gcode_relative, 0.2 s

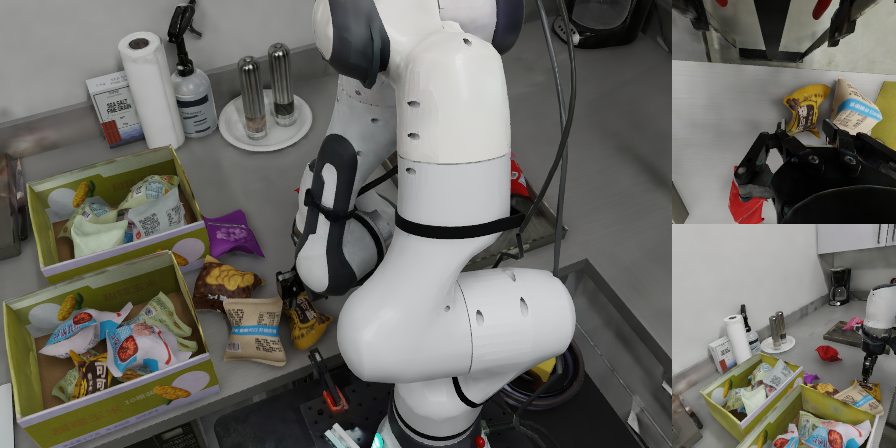R 358 44 66, 2 14 -99, -4 99 14, 65. Camera -301 267 1103, 59 -25 -76, -40 -92 -1

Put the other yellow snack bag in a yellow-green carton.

G91 G1 X-0.1 Y1.0 Z-5.9 A0.0 B0.0 C0.0 S65.6
